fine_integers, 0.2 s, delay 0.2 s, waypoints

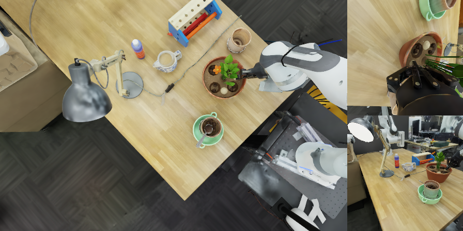R 511 -76 110, 39 32 -86, 63 59 51, 0. Camera 578 331 1051, 6 -7 -100, -77 -64 0
51086,-7623,10994,11379,25854,6888,20

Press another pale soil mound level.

51426,-7448,10135,11407,25981,7143,0
